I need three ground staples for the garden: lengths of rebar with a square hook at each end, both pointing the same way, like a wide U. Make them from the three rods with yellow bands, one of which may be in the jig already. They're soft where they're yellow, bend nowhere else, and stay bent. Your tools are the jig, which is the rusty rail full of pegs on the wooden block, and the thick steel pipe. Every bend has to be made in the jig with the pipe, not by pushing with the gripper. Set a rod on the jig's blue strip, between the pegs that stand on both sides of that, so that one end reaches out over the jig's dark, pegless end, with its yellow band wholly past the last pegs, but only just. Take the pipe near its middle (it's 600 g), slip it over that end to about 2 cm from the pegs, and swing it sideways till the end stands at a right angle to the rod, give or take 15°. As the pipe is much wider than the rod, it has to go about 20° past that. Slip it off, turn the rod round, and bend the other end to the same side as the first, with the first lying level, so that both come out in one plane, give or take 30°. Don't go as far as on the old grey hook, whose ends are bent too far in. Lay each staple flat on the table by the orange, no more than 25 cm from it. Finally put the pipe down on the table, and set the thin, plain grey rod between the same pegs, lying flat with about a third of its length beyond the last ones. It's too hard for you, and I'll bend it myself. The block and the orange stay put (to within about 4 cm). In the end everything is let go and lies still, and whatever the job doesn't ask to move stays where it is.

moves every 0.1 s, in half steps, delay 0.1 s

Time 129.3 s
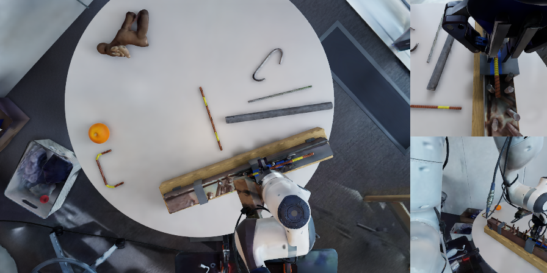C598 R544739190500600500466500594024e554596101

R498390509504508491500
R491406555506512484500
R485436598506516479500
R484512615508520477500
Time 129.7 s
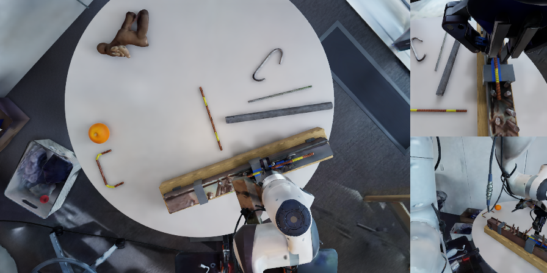C598 R543723198509600503471500596024e552596100

R486578621506522477500
R491634605503520480500
R494660592501518481500
R496650578501516483500
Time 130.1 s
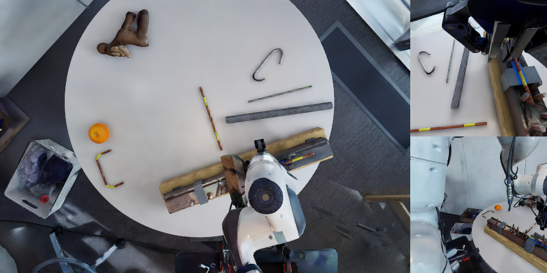C598 R542737209521598502481502598024e549604111

R494630571504512486500
R493596560505508490500
R494572550507506494500
R495546539505502496500
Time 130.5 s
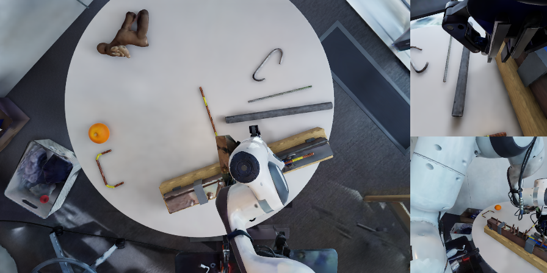C598 R541749215526596501486502599024e545613121

R496528528
R496518522
R498516515
R497516511
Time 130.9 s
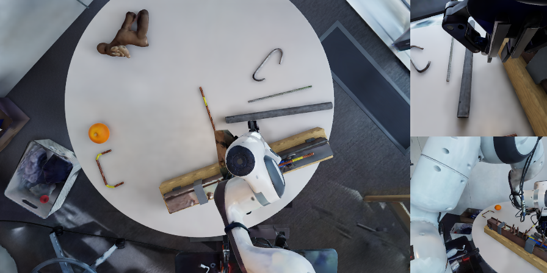C598 R541751217527596502487501599024e544616123

R498518509
R496516507
R496512507
R498508507
